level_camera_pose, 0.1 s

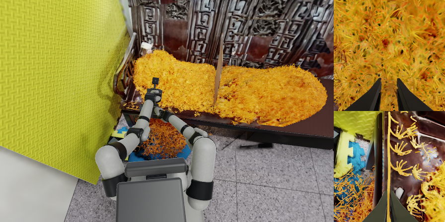R -165 1212 674, -66 66 36, 16 -35 92, 4. L -94 1151 789, 8 73 68, 99 3 -15, 20. Camera 1227, -1 88 48, 100 2 0
R459803418434566536516465592004 L476788447508573568599503485020

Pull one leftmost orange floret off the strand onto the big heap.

R459803418434566536516465592000 L477787448509573568599503484035
